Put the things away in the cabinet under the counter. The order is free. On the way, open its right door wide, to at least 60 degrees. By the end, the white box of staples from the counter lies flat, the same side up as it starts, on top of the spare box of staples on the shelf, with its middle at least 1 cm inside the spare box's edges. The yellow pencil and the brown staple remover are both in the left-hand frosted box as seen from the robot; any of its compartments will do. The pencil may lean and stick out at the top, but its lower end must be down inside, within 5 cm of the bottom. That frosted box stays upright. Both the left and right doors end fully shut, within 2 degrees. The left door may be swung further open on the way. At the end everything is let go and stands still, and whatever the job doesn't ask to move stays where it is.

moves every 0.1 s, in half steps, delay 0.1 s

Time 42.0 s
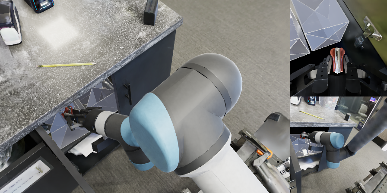C559 R438709359422546542440461431026

R441544527533474484490
R465526516520484491490
R480514507510492495490
R490506503506496498490
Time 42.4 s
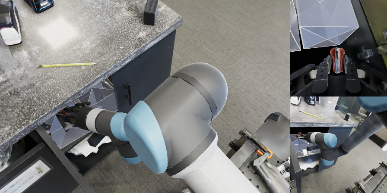C559 R429716363420546539447478418026

R494504500
hold
hold
hold
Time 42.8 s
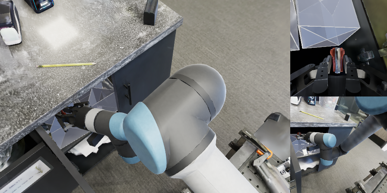C559 R429716363420545539448480417026

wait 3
R496508502498500498490
R492516504496500494490
R484538507493502486490
R478556509491502480490
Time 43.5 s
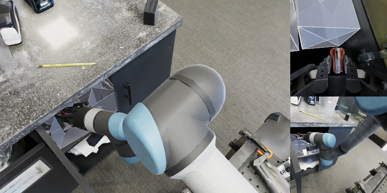C559 R428718363421547539448480417026

R478570509489502477490
R480580507486502473490
R486582505486502473490
R490582505486504471490
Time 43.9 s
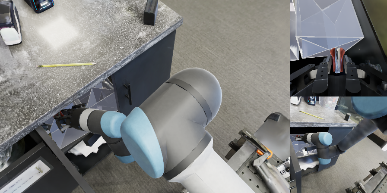C559 R425726364426557537445481419026

R494568502489502477490
R496556502491502480490
R498536500493502486490
R498522500496502492490
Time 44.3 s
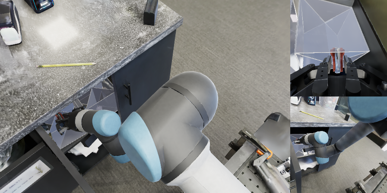C559 R425734365432565535443483420026

R500512500
R500506500
hold
hold
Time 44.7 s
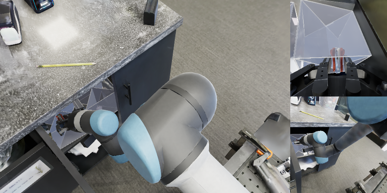C559 R424736365434567534442483421026

hold
hold
R500498500500500500516
R500498500500500500516
R500498500500500500516
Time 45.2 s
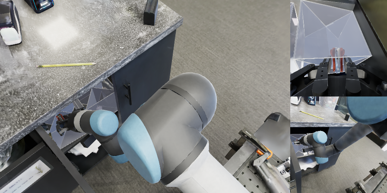C559 R424736365434567534442483421026

R500498500500500500516
R502492500500500500516
R506486498
R516470491
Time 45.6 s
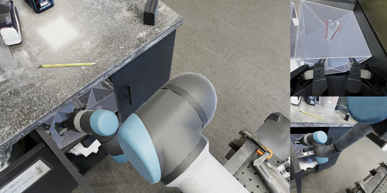C559 R425736365434567534441483421042

R527454486
R549434475
R570418466
R596402456502496500500
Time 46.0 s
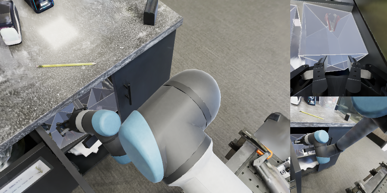C559 R428732363434567534441483421042

R615388451502492498500
R627372453504484494500
R634360456504478492500
R636346464505470488500
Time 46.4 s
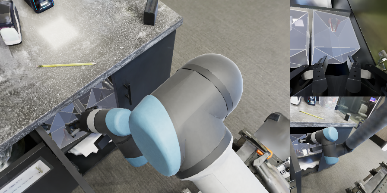C559 R440720357434568532444484419042

R635338472507462484500
R631330486507456482500
R628326497509452479500
R617324515509448477500
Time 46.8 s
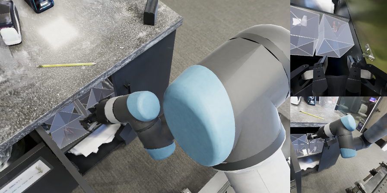C559 R458699354435573523457490410042

R606324532509446475500
R582334559509446477500
R561344583507448478500
R527362617507452480500
